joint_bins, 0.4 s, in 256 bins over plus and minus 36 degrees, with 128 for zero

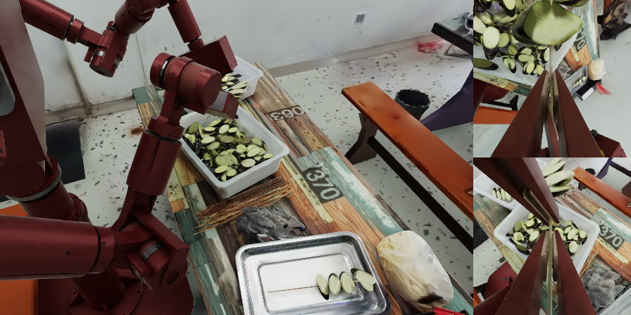R joints 139 -98 -112 -97 23 99 -8, 418 -26 245, 46 47 -75, 71 -70 -1, 3. L joints 30 107 -41 -82 -35 96 -116, 443 4 248, 24 -43 -87, 69 -55 47, 2. Camera 207 -660 751, 27 65 -71, 92 -39 -1

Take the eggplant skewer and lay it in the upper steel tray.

128 128 128 128 128 128 128 1 129 128 128 127 129 128 128 92
